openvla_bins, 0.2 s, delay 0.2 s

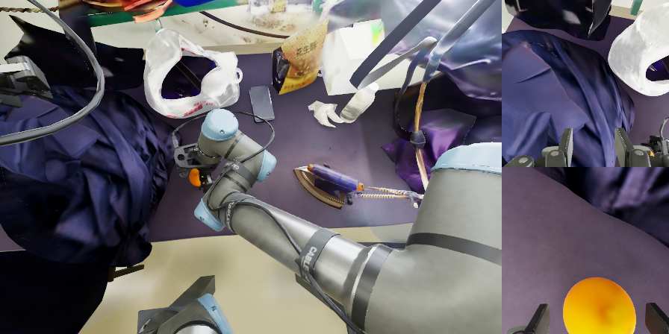R -180 32 733, -39 41 82, -34 -90 28, 88. L -363 -116 350, -18 -10 98, 94 -32 14, 43. Camera 745, 4 -32 -95

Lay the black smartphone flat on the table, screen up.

131 125 120 128 128 128 255 128 128 128 128 128 128 122
